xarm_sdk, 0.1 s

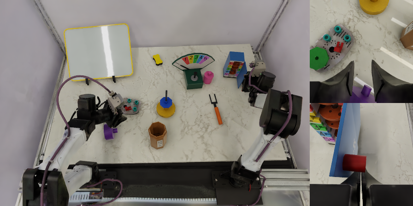R 477 -419 56, 91 3 -41, 3 -100 -1, 0. L 256 179 119, 49 -71 -50, -83 -56 -1, 29. Camera -165 11 963, 50 3 -87, 0 -100 -3
right.set_servo_cartesian([476.6, -419.0, 56.1, -179.3, -65.5, 0.8])
right.set_gripper_position(0)
left.set_servo_cartesian([256.5, 179.4, 119.3, -178.5, -59.7, -57.1])
left.set_gripper_position(288)

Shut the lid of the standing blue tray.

right.set_servo_cartesian([475.4, -397.4, 70.1, -178.9, -68.5, -4.2])
left.set_servo_cartesian([256.3, 179.4, 119.2, -178.6, -59.7, -57.0])
left.set_gripper_position(290)
